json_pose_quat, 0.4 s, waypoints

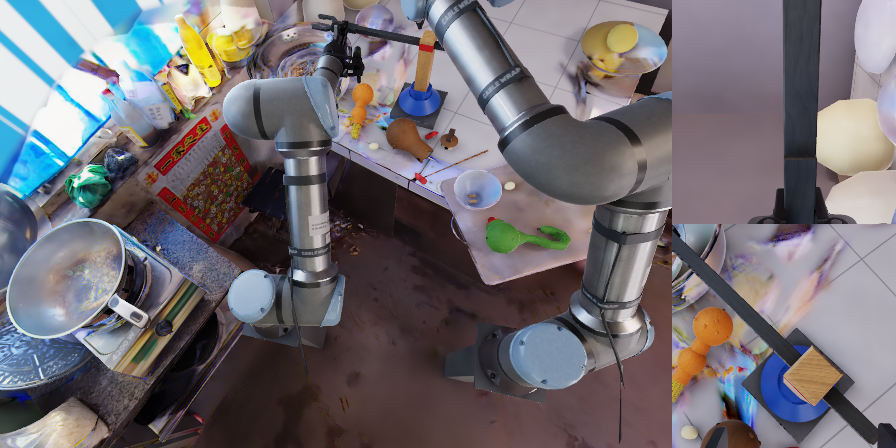R 752 0 364, 29 19 -94, 54 -84 0, 88. L 853 266 260, 100 -5 0, 0 -2 -100, 17. Camera -108 3 973, 38 19 -91, 21 -97 -11
{"right": {"position": [0.752, 0.000, 0.364], "rotation": [0.049, -0.944, -0.280, -0.169], "gripper": 0.088}, "left": {"position": [0.853, 0.266, 0.260], "rotation": [0.484, -0.493, 0.508, -0.514], "gripper": 0.017}}

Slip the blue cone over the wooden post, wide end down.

{"left": {"position": [0.820, 0.122, 0.263], "rotation": [0.486, -0.491, 0.507, -0.515], "gripper": 0.000}}
